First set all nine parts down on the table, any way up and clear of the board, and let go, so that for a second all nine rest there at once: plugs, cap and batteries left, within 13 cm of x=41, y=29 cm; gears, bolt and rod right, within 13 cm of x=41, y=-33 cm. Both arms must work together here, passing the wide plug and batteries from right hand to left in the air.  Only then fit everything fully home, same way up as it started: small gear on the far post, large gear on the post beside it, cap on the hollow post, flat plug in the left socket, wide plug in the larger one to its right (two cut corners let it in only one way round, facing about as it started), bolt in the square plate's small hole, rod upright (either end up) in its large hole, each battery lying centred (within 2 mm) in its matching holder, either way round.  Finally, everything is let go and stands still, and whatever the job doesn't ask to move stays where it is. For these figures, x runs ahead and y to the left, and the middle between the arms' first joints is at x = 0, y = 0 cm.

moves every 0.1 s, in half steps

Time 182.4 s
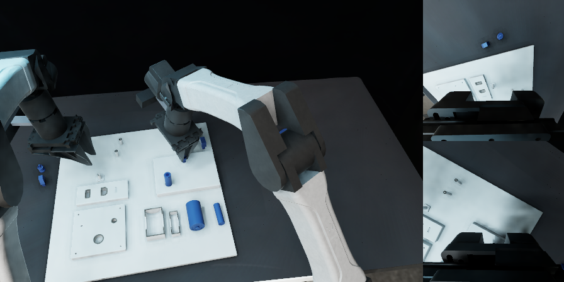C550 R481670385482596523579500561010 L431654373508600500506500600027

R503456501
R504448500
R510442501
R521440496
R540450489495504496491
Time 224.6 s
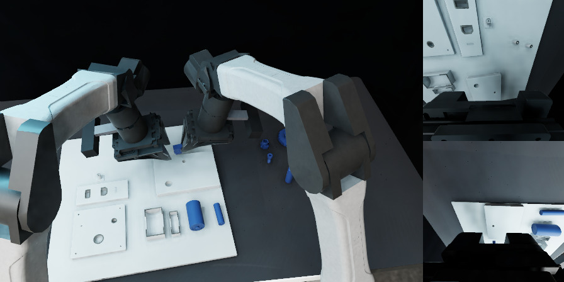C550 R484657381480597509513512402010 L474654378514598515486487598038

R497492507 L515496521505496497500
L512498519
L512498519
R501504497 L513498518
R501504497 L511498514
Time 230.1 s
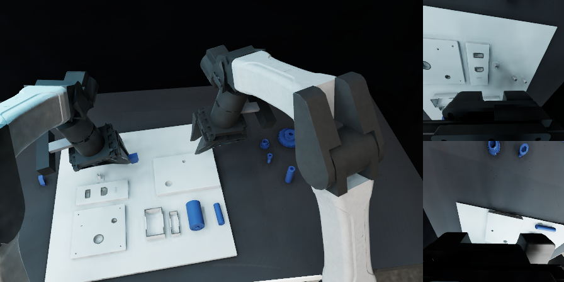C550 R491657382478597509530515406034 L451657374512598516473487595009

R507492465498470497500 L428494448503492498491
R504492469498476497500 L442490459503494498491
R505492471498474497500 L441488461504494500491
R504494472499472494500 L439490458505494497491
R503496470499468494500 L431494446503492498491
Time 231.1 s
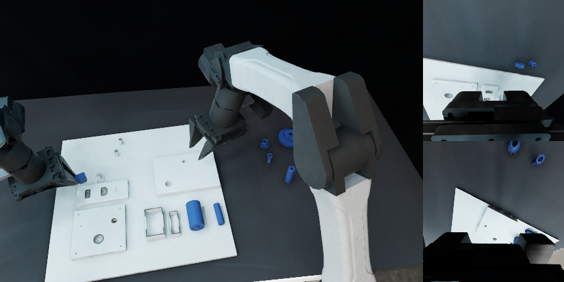C550 R491656377479598504558516420034 L422659360509598517456488589009

R501510467496472493500 L447496453502494499491
R503510467496470493500 L446496451502494499492
R502512466495468491500 L437498443502492499491
R503512470495474491500 L449496452502494499491
R502512466495468491500 L452496452502496499491
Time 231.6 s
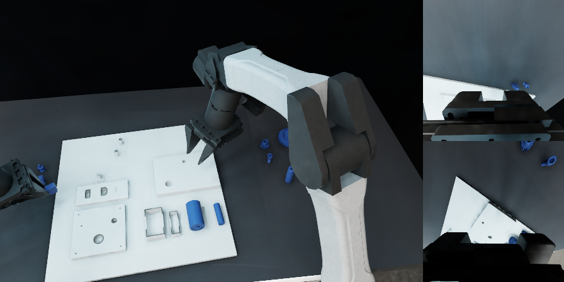C550 R490656374480598501569515430034 L408660354507598518448488585009

R505512462496462490500 L452498449502496499491
R505510466496468490500 L464498454
R506512464496462490500 L466516453498498497492
R507514463498458489500 L477530455496500493492
R508514460498452489500 L487542461495502491491
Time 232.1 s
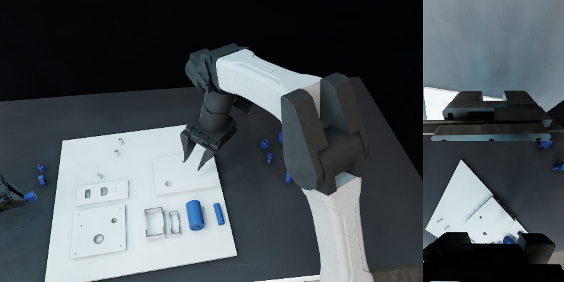C550 R489657370481598498583515446034 L399662349506598518445488582009

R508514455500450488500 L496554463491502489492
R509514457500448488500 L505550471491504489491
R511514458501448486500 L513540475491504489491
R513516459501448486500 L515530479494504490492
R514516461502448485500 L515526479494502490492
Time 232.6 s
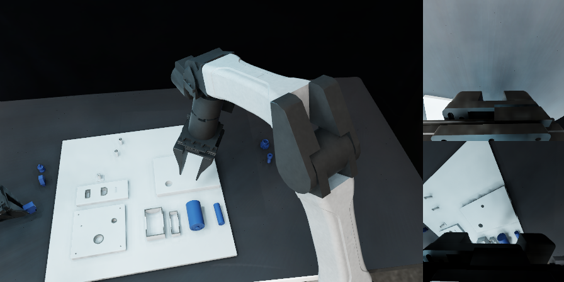C550 R487658364483598494594514470034 L398667346509599514445493583009

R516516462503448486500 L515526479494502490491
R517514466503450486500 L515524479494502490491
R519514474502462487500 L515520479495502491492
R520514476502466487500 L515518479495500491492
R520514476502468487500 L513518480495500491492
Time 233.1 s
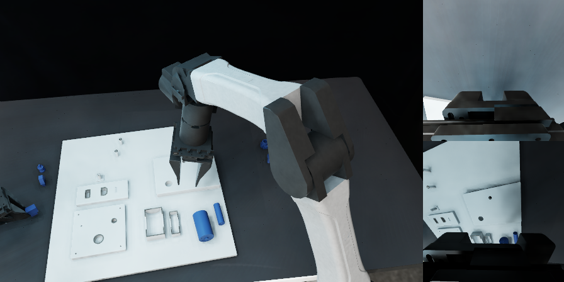C550 R486659359486599493599513496034 L398670346510599513445495584009

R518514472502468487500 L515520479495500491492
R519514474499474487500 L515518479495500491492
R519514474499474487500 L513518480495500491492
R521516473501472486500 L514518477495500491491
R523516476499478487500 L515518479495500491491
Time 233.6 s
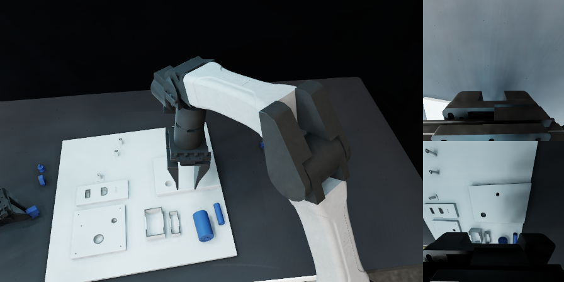C550 R485659357488599493598513513034 L398671346511599511445496584009

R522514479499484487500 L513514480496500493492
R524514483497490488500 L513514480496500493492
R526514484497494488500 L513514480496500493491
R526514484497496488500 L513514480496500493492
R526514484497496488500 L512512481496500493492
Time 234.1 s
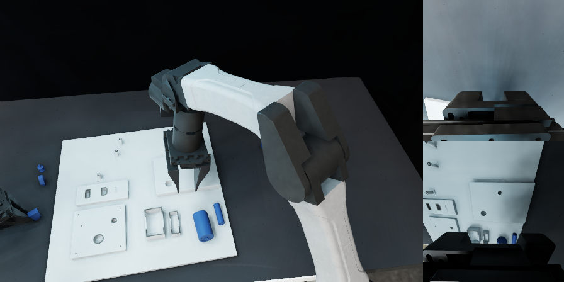C550 R486660355490599493598511517034 L399672344513599510445498584009

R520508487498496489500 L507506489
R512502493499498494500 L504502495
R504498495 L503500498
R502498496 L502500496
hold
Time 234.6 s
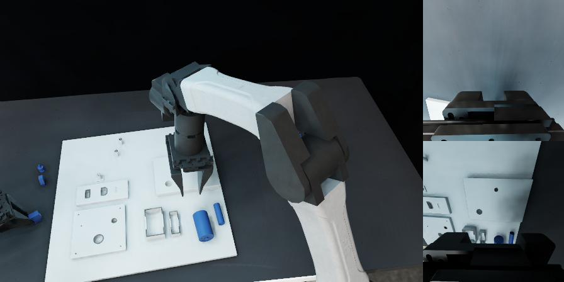C550 R488661354494599492598508519034 L400672344514599510445499584009

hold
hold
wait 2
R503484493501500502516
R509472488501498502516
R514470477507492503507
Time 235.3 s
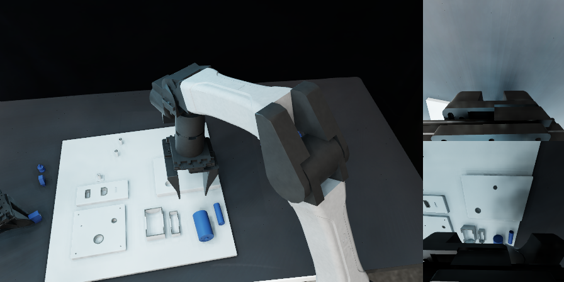C550 R489662353495599491598507519051 L400672343514598510445499584009

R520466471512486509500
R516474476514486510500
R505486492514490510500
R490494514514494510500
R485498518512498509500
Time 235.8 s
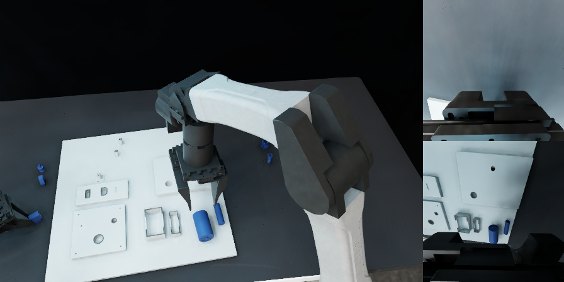C550 R494659346496599490597506525049 L400672343514598510445500584009

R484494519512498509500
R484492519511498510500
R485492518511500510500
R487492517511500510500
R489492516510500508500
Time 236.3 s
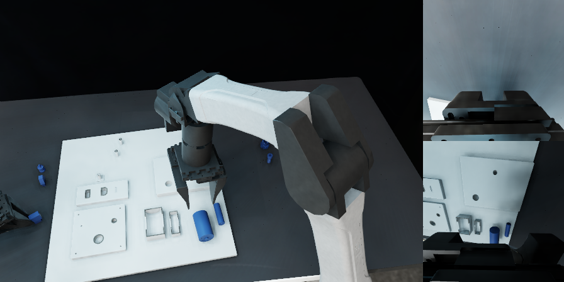C550 R493660347494600493596507526049 L400672343514598510445500584009

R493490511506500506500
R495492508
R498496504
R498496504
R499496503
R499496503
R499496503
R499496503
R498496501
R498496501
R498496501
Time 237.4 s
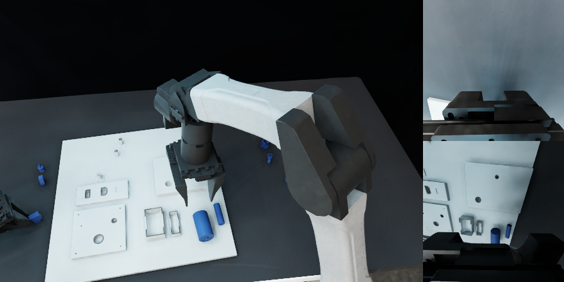C550 R492659348493600495596509526049 L400672343514598510445500584009

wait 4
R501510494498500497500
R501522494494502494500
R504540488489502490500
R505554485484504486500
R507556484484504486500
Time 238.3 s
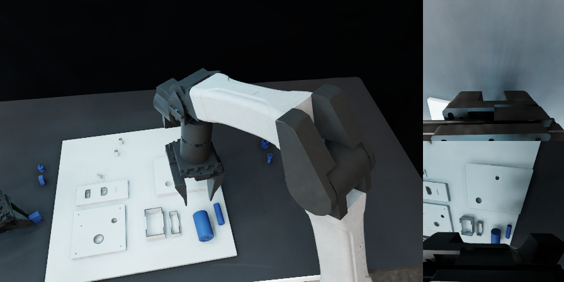C550 R491660348493600494596508526049 L400672343514598510445500584009

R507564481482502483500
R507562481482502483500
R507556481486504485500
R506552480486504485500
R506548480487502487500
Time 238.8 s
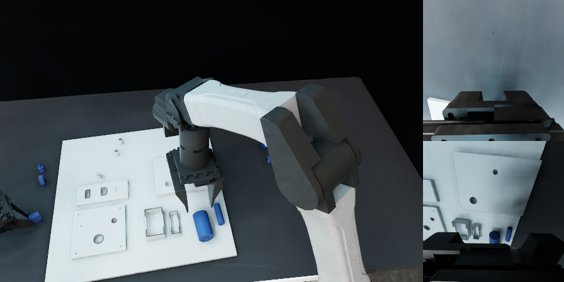C550 R492664347497599490596506526049 L400672343514598510445500584009

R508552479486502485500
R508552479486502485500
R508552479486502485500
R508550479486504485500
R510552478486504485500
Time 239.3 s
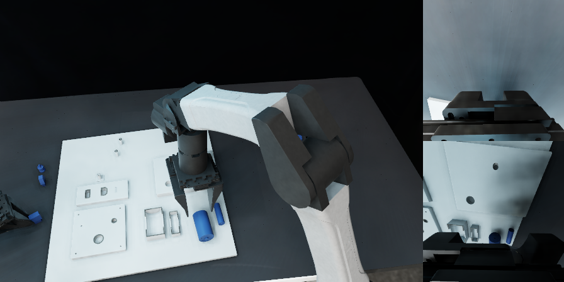C550 R492668346500599487597504526049 L400672343514598510445500584009

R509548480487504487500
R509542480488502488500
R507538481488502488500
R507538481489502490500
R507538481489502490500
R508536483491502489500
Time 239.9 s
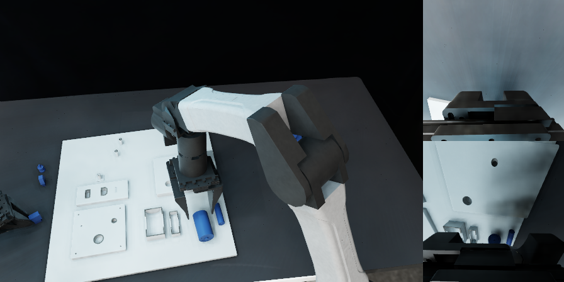C550 R492670346502599485597502525049 L400672343514598510445500584009

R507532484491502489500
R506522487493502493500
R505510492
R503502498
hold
